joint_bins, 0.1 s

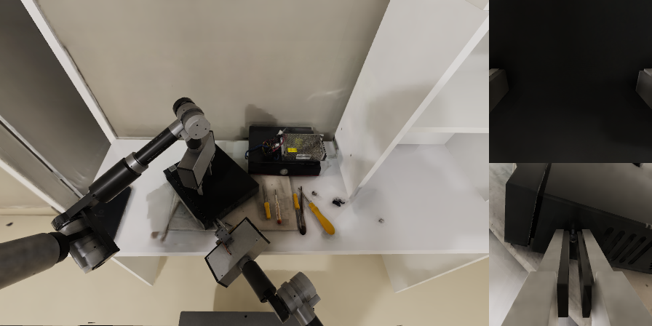R joints 86 -97 -127 -97 -13 30 -15, 442 84 35, 78 51 -37, 62 -72 32, 4. L joints -126 -95 141 -89 -27 113 -134, 574 133 61, 0 -2 -100, 97 -25 1, 71. Torso joints 492. Base. Camera 146 -1 684, 63 1 -78, 1 -100 0

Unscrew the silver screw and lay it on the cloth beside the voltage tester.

125 124 128 130 112 126 125 0 128 128 128 128 128 128 128 224 128 128 128 128
